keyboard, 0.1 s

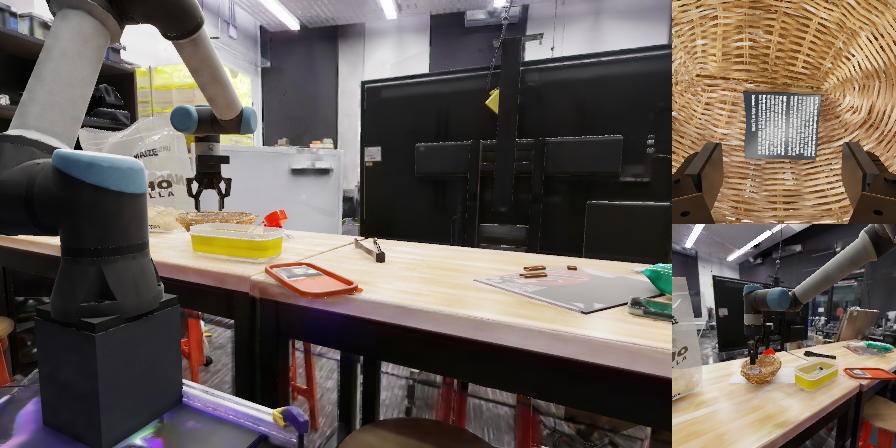R -391 106 1244, 0 100 0, -87 0 -50, 57. Camera 211, 0 12 99, 100 -1 0

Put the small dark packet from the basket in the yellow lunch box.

> d1 f5 s1 e1 x1
